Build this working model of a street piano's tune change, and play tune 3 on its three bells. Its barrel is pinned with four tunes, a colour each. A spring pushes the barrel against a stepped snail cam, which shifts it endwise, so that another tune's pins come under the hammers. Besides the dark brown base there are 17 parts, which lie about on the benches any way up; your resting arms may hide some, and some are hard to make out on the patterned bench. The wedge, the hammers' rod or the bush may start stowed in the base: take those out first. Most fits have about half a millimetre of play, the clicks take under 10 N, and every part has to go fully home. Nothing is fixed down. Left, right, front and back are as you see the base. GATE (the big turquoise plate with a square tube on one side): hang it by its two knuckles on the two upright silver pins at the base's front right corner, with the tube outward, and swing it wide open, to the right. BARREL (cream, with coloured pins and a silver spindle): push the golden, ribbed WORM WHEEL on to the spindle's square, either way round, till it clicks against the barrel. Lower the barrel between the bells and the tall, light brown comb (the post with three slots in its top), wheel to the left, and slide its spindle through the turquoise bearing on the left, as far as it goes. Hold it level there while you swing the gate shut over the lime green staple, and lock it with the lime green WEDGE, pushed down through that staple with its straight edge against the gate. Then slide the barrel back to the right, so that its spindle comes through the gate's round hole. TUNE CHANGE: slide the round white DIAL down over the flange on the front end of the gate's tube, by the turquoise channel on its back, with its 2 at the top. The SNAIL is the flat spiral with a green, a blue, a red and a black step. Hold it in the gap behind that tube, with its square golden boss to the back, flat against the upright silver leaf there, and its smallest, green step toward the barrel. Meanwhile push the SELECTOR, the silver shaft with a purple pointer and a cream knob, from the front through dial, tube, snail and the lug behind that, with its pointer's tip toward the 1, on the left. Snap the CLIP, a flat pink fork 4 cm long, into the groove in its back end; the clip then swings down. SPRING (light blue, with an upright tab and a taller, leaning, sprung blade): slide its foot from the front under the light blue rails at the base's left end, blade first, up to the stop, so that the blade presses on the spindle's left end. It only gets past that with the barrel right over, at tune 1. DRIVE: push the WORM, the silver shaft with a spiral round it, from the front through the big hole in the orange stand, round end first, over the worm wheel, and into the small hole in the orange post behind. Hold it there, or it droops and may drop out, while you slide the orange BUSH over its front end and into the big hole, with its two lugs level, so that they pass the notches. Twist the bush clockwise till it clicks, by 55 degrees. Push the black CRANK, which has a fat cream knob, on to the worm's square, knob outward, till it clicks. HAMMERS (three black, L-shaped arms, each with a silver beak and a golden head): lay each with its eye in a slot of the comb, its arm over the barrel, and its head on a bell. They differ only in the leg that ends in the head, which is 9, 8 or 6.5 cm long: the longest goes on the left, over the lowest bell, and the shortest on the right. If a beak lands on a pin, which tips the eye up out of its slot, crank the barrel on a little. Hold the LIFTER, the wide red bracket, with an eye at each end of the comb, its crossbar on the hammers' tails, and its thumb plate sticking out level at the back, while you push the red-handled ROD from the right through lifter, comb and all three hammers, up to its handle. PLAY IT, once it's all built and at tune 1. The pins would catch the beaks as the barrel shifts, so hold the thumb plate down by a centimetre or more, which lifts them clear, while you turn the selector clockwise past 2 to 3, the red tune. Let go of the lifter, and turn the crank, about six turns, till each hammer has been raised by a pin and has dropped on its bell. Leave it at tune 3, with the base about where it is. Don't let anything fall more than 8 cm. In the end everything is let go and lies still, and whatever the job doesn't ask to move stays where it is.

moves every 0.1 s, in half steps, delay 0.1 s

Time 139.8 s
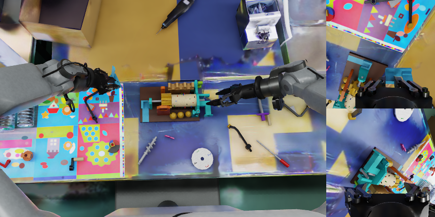C575 R542752326424565503447441440088e629636269 L459752339545587520458501591020e396617276

R503500476482514503500 L536494460500524498490
R501500476482516503500 L538494464500526500490
R501500472478522503500 L542496456500532500490e529484519
R501500474484514503500 L533494471502522498490
